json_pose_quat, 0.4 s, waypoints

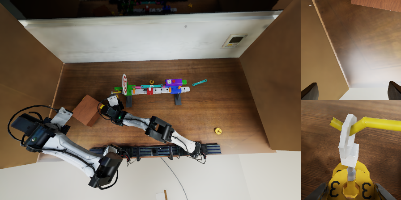R 355 278 90, 85 25 -46, 26 -96 -3, 40. L 140 496 292, 26 47 -84, -35 -77 -54, 62. Camera 40 22 909, 35 0 -94, -3 -100 -1
{"right": {"position": [0.355, 0.278, 0.090], "rotation": [0.081, -0.848, -0.107, -0.512], "gripper": 0.040}, "left": {"position": [0.140, 0.496, 0.292], "rotation": [0.269, -0.937, 0.210, -0.079], "gripper": 0.062}}

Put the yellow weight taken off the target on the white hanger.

{"right": {"position": [0.354, 0.279, 0.082], "rotation": [0.081, -0.851, -0.112, -0.507], "gripper": 0.028}, "left": {"rotation": [0.268, -0.937, 0.209, -0.079], "gripper": 0.063}}
